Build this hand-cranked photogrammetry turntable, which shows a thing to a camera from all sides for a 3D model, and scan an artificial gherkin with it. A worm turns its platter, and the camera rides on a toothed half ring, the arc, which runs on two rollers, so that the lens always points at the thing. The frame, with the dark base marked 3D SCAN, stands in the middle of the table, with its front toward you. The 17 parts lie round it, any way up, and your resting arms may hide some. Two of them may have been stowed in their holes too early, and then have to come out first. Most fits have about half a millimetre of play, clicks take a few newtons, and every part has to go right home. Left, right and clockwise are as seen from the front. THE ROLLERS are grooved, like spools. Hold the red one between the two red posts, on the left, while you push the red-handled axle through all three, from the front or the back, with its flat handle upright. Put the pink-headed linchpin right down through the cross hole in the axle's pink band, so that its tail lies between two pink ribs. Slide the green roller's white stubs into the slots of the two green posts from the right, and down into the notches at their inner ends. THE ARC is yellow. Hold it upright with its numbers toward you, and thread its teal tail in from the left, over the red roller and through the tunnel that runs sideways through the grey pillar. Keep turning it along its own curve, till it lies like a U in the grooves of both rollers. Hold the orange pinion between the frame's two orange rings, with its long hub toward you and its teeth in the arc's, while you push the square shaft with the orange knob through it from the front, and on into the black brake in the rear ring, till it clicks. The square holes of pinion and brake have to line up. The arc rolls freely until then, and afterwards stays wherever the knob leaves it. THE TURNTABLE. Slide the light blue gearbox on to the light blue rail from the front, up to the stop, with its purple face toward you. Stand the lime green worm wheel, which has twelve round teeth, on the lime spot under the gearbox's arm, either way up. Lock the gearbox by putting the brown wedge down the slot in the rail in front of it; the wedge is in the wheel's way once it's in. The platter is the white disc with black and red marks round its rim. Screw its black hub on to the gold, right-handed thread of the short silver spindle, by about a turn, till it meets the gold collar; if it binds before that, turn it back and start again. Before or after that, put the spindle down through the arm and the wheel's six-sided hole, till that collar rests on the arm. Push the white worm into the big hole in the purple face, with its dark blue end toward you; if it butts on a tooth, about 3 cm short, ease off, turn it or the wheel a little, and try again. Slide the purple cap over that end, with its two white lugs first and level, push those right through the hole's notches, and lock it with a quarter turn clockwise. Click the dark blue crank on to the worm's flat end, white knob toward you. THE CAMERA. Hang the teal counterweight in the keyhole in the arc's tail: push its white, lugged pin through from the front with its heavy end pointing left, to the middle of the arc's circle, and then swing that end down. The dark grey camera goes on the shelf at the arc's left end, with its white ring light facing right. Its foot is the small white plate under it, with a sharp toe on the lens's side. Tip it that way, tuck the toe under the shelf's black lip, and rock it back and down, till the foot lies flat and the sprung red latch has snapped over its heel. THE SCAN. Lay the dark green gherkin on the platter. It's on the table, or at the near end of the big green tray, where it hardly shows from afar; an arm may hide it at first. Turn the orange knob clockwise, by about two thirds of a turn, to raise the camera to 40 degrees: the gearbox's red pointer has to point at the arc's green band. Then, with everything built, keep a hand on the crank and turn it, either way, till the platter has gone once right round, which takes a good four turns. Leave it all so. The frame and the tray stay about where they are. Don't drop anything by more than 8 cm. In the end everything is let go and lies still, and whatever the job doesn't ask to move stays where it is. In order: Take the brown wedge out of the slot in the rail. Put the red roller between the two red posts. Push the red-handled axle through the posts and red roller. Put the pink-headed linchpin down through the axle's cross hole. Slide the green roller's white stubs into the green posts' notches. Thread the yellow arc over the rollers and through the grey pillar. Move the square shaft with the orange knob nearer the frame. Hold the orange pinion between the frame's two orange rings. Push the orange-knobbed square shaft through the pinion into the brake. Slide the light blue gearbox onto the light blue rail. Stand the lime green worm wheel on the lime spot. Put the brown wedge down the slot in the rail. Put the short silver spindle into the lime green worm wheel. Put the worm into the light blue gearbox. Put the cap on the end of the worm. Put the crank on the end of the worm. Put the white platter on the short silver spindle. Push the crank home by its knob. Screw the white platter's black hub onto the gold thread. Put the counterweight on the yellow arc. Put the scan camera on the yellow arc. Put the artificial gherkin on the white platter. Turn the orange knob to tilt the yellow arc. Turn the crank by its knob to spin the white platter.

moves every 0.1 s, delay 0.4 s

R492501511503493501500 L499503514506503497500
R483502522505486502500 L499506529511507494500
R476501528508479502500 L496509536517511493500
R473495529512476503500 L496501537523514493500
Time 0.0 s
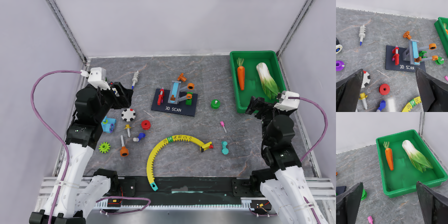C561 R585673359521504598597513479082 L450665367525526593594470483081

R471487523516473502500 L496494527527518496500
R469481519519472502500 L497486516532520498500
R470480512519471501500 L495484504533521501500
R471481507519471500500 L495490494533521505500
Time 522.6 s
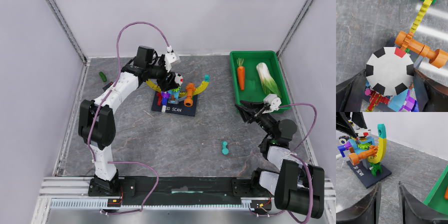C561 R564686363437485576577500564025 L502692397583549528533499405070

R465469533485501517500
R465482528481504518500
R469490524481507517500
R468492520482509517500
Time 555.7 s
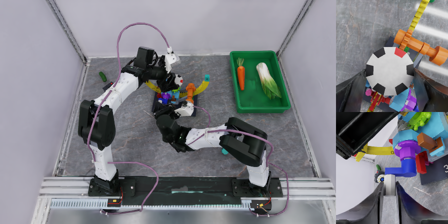C561 R483697374491512599550586494032 L502693397582550527532498405070

R500506500
R500506500
R501506500
R501505500
R501505500
R501505500
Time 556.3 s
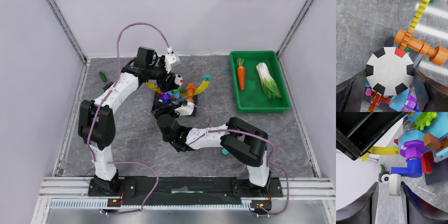C561 R483697374491512599551586494033 L502693397582550527532498405070

R502505500
R502505500
R502505500
R502505500
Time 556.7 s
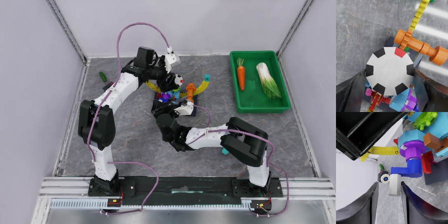C561 R483697374492513599551586493033 L502693397582550527532498405070

R501505500
R501505500
R501505500
R500505500
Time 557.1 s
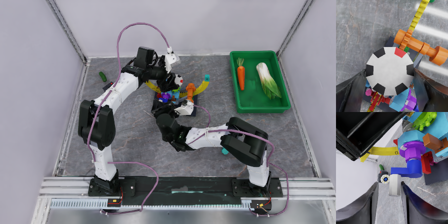C561 R483697374492513599551586493033 L502693397582550527532498405070

R500505499
R500505499
R500504500
R501504500
R500504500
R500504499
R500503499
R501502500
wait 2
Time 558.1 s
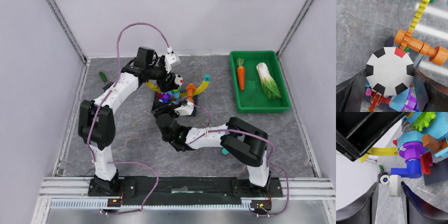C561 R483698374493513599551586493033 L502693397582550527532498405070

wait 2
R502503498499499499500
R503505497499498498500
R503505496499498498500
R502504496
R501500497
R500499498
R500499498
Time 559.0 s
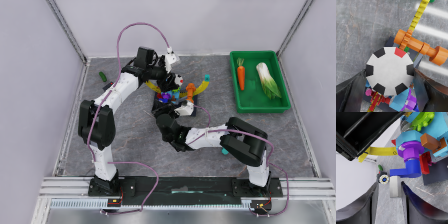C561 R484699374493513599552585492033 L502693397582550527532498405070

R500499498
R500499498
R500497499
R500496499
R500495499
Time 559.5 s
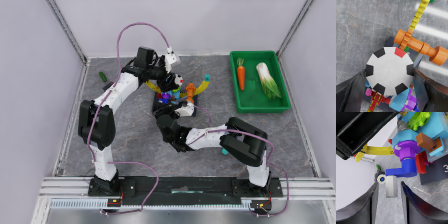C561 R484700373493514599553585492033 L502693397582550527532498405070

R501495499
R501495500
R501496500
hold
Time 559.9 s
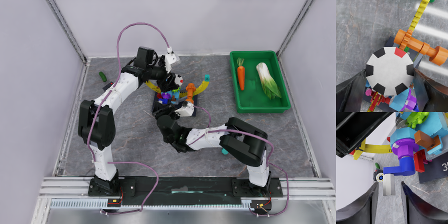C561 R484700373491514599553584492033 L502693397582550527532498405070

hold
R500501500500500499475
R500501500500500499475
R500500500500500500483
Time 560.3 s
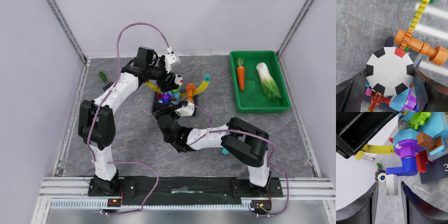C561 R484699373491514599553585493033 L502693397582550527532498405070

R500499501500501500493
R500499501500501500493
R500499501500501500493
hold
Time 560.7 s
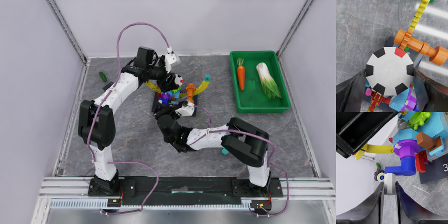C561 R484699373491514599553584493015 L502693397582550527532498405070

hold
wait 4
R499498501
R500498501
R500498501
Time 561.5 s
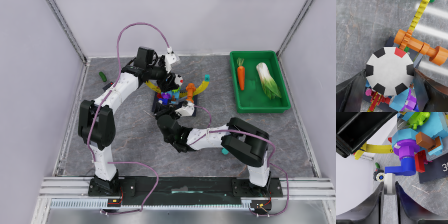C561 R484700373491514599554584493015 L502693397582550527532498405070

hold
hold
hold
hold
R501498500
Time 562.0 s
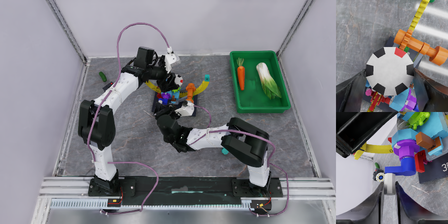C561 R484700373492514599554584492015 L502693397582550527532498405070

R504496499
R507495499
R508495498
R511495498
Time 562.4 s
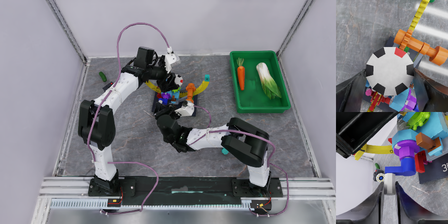C561 R484699373492514599554584492015 L502693397582550527532498405070

R513496498
R515496497
R514497497
R513499498
R513501498
R513502498
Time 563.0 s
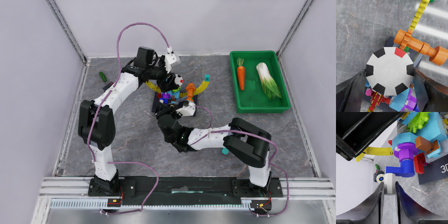C561 R486698373493514599554584492015 L502693397582550527532498405070

R513502498
R512504498
R511505498
R511506498
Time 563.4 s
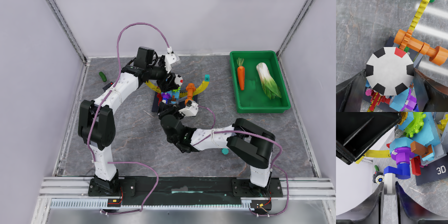C561 R489698372494514599554584492015 L502693397582550527532498405070

R511507499 L500501500
R510508499
R510509499
R510511499
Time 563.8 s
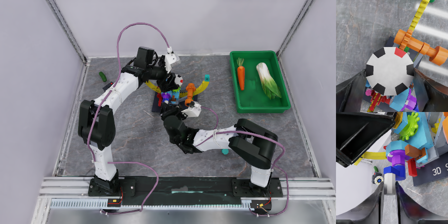C561 R491699372494514599554584492015 L502693397582550527532498405070

R510512499
R509513499
R508515499
R507516499
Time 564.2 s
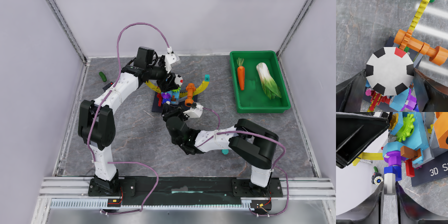C561 R493700371493513599553585492015 L502693397582550527532498405070

R507518499
R505520499499498498490
R503523499498498497490
R502525499498498497490
